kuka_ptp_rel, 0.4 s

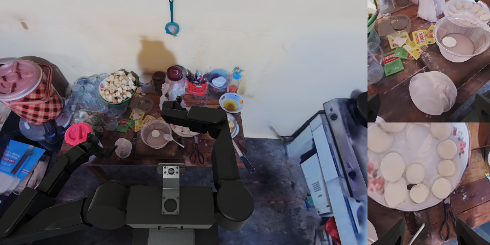R joints -79 -1 106 -64 -79 -79 86, 517 -34 144, 6 -36 -93, -18 -92 34, 53. L joints -28 -69 15 118 67 -16 -32, 341 331 228, 66 -49 -57, -59 -80 0, 99. Camera -131 -30 1219, 51 -1 -86, 1 -100 1

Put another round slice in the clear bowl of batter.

R: PTP_REL {A1 7.27, A2 -2.98, A3 1.84, A4 13.98, A5 -9.14, A6 -5.64, A7 -10.79}
R: GRIP(52.9)
